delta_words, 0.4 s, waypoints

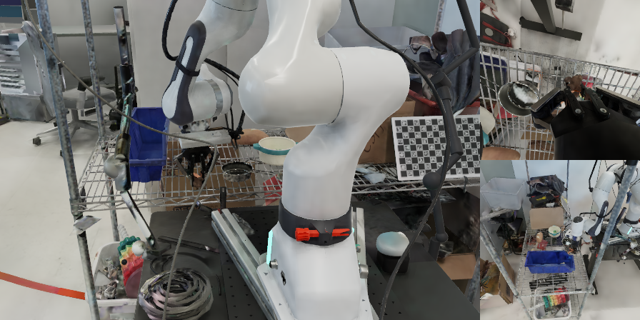R -125 554 1124, 1 100 0, -94 0 -33, 28. Camera 568, 0 40 92, 100 0 0

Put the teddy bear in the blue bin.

R left 2 up 67 away 1 tipaway 0 close 28
